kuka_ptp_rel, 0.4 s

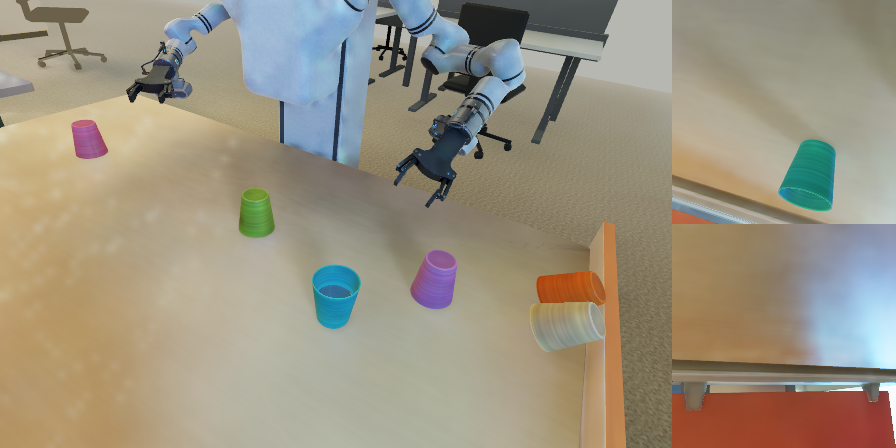R joints -46 95 -102 -102 -40 -49 -119, 256 -221 183, 83 51 -20, -52 85 3, 63. L joints 36 -101 50 92 79 73 50, 243 455 171, 84 -17 -52, 0 95 -31, 63. Camera 852 616 513, -73 -37 -58, -50 86 8

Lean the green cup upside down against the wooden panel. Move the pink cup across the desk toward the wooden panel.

R: PTP_REL {A1 -4.09, A2 1.46, A3 4.04, A4 0.71, A5 -0.50, A6 -0.49, A7 2.62}
R: GRIP(64.2)
L: PTP_REL {A1 -3.41, A2 -1.15, A3 1.70, A4 -5.86, A5 -3.12, A6 5.71, A7 13.87}
L: GRIP(64.2)
